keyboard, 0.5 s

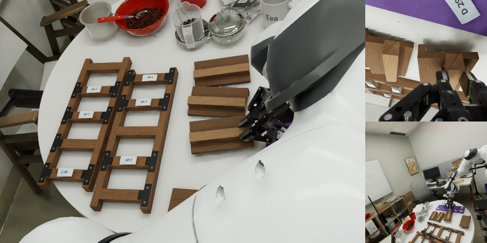R -53 805 553, -67 73 12, 1 17 -99, 23. Camera 853, -19 79 59, 97 23 0

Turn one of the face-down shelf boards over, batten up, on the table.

> f5 x18
